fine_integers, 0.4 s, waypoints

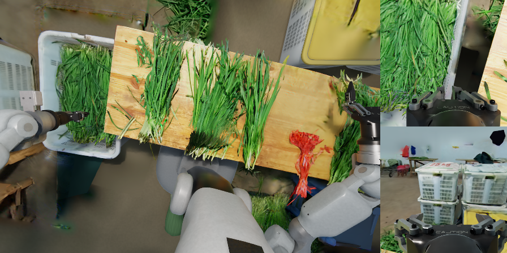R 541 -318 206, 92 28 -26, 29 -96 2, 101. L 142 587 23, 2 -2 -100, 33 -95 3, 16. Camera 345 174 723, -18 -4 -98, 29 -96 -1
54106,-31756,20624,-23398,-3649,-17977,10100,14249,58667,2308,30740,5155,294,1636

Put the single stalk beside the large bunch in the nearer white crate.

54106,-31757,20624,-23398,-3649,-17977,10100,16810,48714,8608,30750,2639,1059,1671
